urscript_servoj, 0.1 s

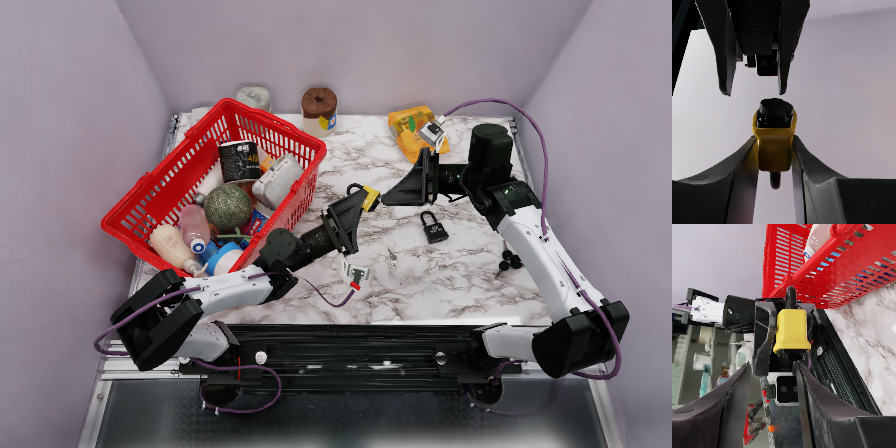R joints 15 75 71 -19 -65 41, 251 -61 341, 13 98 -17, 43 -21 -88, 38. L joints -50 77 30 65 16 100, 254 -13 317, 38 -88 29, 35 -15 -93, 25. Camera -151 56 973, 47 -2 -88, 0 -100 2
servoj([0.2701, 1.3115, 1.2469, -0.3396, -1.1282, 0.7213]) # right
rq_move(161) # right
servoj([-0.8665, 1.3448, 0.5249, 1.1349, 0.2791, 1.7422]) # left
rq_move(195) # left

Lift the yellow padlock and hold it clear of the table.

servoj([0.2995, 1.3298, 1.2144, -0.3161, -1.1181, 0.7652]) # right
servoj([-0.8696, 1.3601, 0.5041, 1.2211, 0.2412, 1.7444]) # left
rq_move(255) # left
